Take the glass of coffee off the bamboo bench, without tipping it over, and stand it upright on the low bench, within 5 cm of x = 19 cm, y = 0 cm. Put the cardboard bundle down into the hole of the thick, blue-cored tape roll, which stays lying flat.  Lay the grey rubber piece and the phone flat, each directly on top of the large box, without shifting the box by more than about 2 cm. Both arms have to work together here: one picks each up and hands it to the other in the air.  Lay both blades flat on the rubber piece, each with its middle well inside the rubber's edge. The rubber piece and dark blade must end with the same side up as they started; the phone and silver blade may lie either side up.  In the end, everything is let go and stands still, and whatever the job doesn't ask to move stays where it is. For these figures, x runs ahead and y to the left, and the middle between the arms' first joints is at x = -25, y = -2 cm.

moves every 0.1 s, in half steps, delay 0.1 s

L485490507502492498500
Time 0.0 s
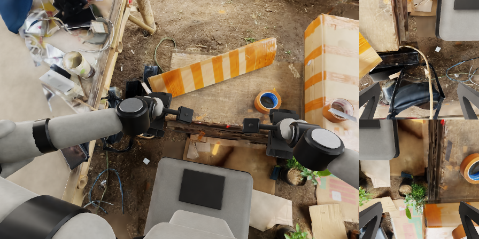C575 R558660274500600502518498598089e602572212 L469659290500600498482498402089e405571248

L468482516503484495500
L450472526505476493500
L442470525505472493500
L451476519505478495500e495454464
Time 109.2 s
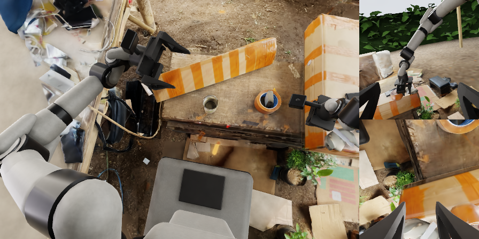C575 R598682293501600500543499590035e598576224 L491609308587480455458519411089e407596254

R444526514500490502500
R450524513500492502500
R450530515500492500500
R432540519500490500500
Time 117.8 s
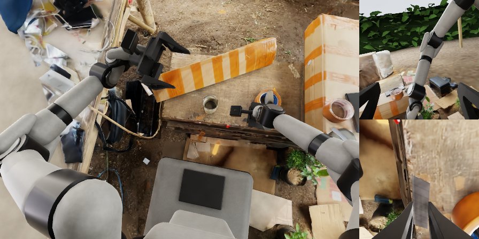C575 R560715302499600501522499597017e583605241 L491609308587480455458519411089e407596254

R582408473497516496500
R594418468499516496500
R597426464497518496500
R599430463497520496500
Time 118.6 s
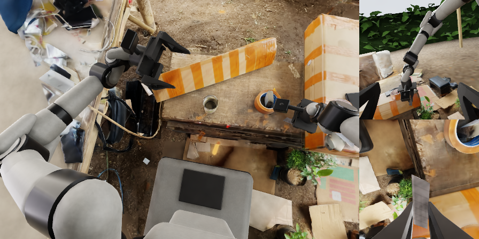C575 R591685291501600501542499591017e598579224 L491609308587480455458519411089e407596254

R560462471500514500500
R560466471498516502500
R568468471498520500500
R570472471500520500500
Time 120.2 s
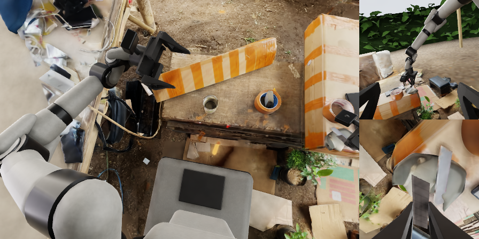C575 R631687273501600500574499567017e602577214 L491609308587480455458519411089e407596254

R495538497
R500524500
R501516504
R501514504e504518497
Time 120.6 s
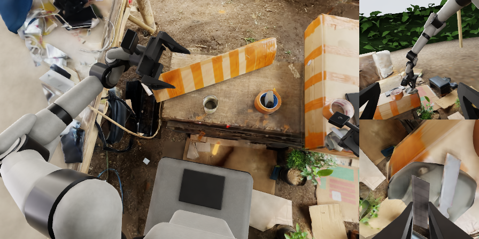C575 R630693273500600500575500567017e602582216 L491609308587480455458519411089e407596254

R500514502e504518497
R495514495
R502512489
R503508495
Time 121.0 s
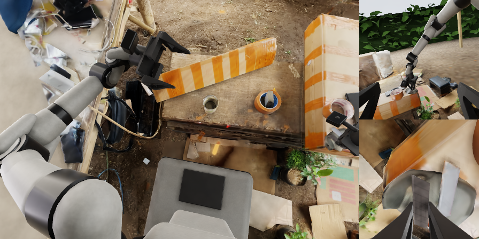C575 R629696274500600501574499567017e602584216 L491609308587480455458519411089e407596254

R504508499
R500510500
R500508500
hold
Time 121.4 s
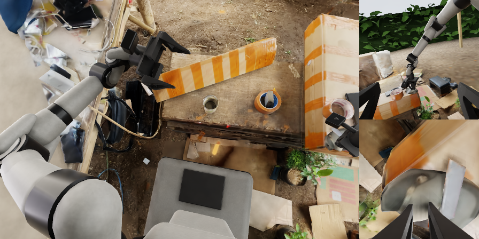C575 R630698273500600500574500567017e602585216 L491609308587480455458519411089e407596254

hold
hold
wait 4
R500500500500500500514
R500500500500500500510
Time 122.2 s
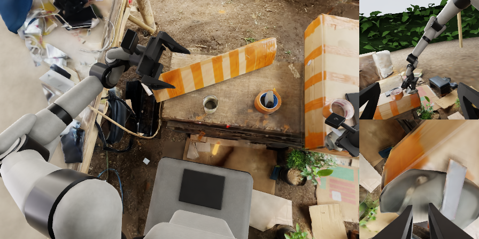C575 R630698273501600500575500567018e602586217 L491609308587480455458519411089e407596254

R500500500500500502507
hold
hold
R497502496
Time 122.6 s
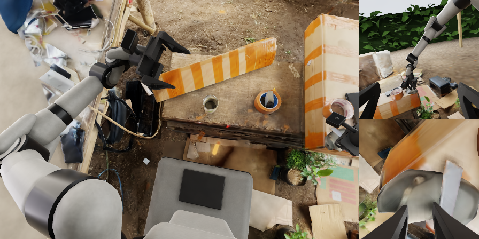C575 R630698274501600501574499567027e602586217 L491609308587480455458519411089e407596254

R497484496
R497464496
R490436488
R491416483
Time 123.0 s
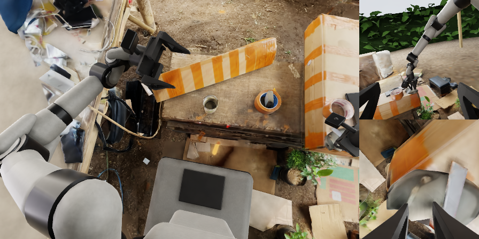C575 R628695273499600500573500568027e602583215 L491609308587480455458519411089e407596254

R485408474
R482406469
R480416469
R485424472
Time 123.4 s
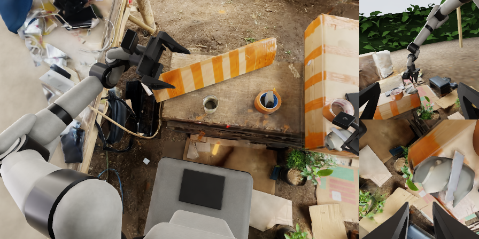C575 R624678269500600500573500568027e603570207 L491609308587480455458519411089e407596254

R492456481
R498482490
R501498496
R499500494
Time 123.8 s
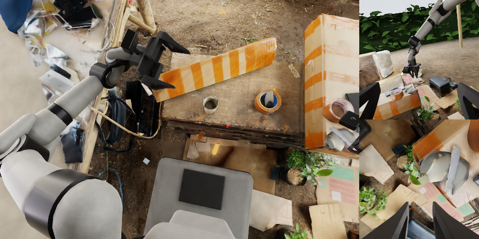C575 R622670267500600501574499568027e602564202 L491609308587480455458519411089e407596254

R499500496
hold
hold
hold
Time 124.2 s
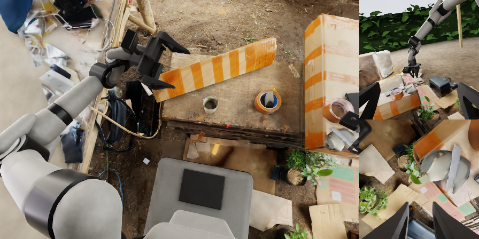C575 R622670267500600501574499567027e602564202 L491609308587480455458519411089e407596254

hold
hold
hold
hold
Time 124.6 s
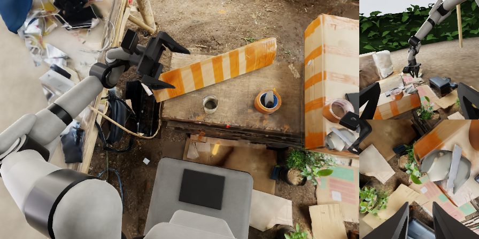C575 R622670267500600501574499567027e602564202 L491609308587480455458519411089e407596254

hold
hold
hold
hold
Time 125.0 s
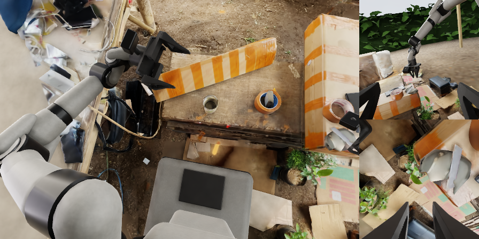C575 R622670267500600501574499567027e602564202 L491609308587480455458519411089e407596254

hold
hold
hold
hold
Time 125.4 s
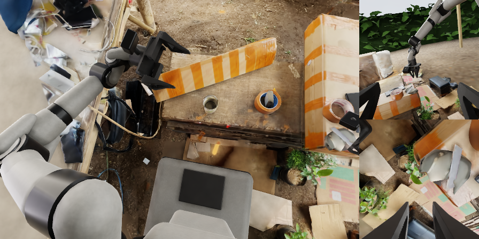C575 R622670267500600501574499567027e602564202 L491609308587480455458519411089e407596254

done
